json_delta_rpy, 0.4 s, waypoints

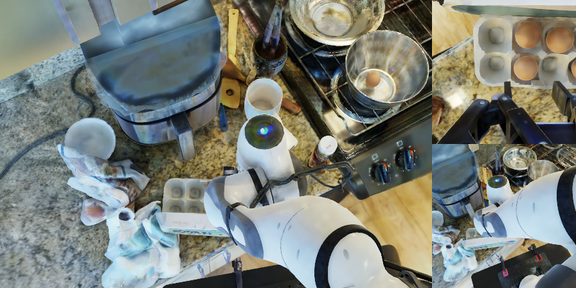R 370 33 78, -1 0 -100, 22 98 -1, 50. Camera 78 173 1284, 32 -6 -95, -18 -98 0

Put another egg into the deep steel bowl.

{"arm": {"position": {"x": -6.3, "y": 1.5, "z": -57.5}, "rotation": {"roll": 0.0, "pitch": -0.4, "yaw": -1.1}}}
